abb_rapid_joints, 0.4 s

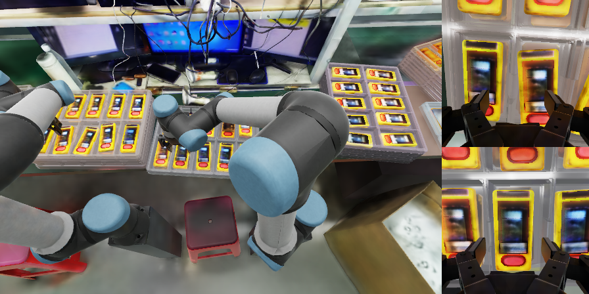R joints -139 -76 118 -131 -90 47, 281 120 75, 0 -1 -100, -10 -100 1, 68. L joints -154 -90 121 -123 -87 23, 336 630 144, -1 6 -100, 4 -100 -6, 68. Camera -171 -40 925, 48 -1 -88, -3 -100 0
T_ROB_R: MoveAbsJ [-138.8,-76.4,118.0,-131.3,-90.0,46.8], vmax, fine, tool0;
T_ROB_R: g_MoveTo 68.1;
T_ROB_L: MoveAbsJ [-154.4,-89.6,121.0,-122.8,-86.7,23.2], vmax, fine, tool0;
T_ROB_L: g_MoveTo 68.1;

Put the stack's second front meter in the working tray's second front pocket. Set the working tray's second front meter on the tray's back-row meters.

T_ROB_R: g_MoveTo 68.0;
T_ROB_L: MoveAbsJ [-156.1,-91.3,122.3,-120.7,-90.2,19.1], vmax, fine, tool0;
T_ROB_L: g_MoveTo 68.0;
